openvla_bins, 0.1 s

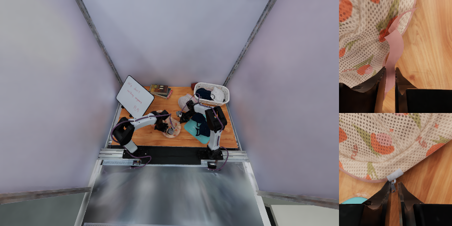R 104 84 1034, -72 53 44, -30 -82 49, 10. L -85 147 972, 18 55 81, -41 79 -45, 9. Camera 967, -1 -52 -86

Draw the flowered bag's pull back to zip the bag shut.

127 126 129 128 126 125 0 128 128 128 128 128 128 0
